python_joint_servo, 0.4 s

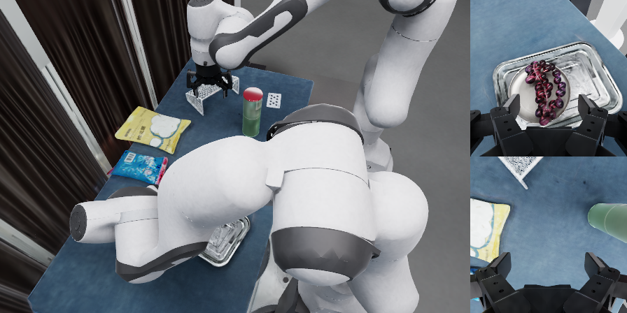R joints 9 0 0 -130 0 130 36, 511 -169 216, -1 0 -100, -95 -31 1, 85. L joints 42 14 -31 -130 -22 115 100, 437 239 133, -30 -51 -81, -86 51 -1, 68. Camera 170 524 965, 20 -53 -82, -94 -35 0
right.servo_j([0.160, 0.005, -0.004, -2.264, -0.004, 2.264, 0.636])
right.gripper.move(0.085)
left.servo_j([0.727, 0.245, -0.537, -2.262, -0.384, 2.013, 1.747])
left.gripper.move(0.068)

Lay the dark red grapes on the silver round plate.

left.servo_j([0.747, 0.231, -0.553, -2.267, -0.416, 1.980, 1.729])
